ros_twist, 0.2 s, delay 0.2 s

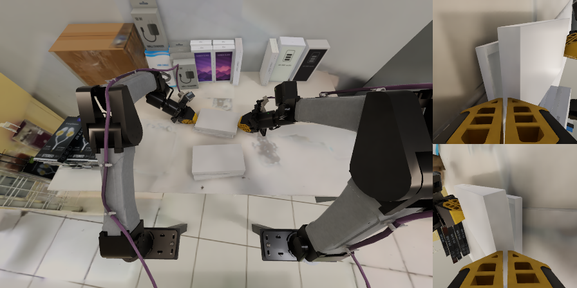R 399 -82 48, 20 78 -59, -27 -53 -80, 0. L 434 104 28, -19 -82 -55, -17 -52 83, 0. Camera 84 3 525, 43 2 -90, 1 -100 -2

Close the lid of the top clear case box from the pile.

right_twist: {linear: {x: 0.008, y: 0.014, z: 0.046}, angular: {x: 0.04, y: 0.00, z: 0.03}}
right_gripper: {position: 0.000}
left_twist: {linear: {x: 0.011, y: 0.003, z: 0.046}, angular: {x: -0.02, y: -0.07, z: 0.01}}
left_gripper: {position: 0.000}
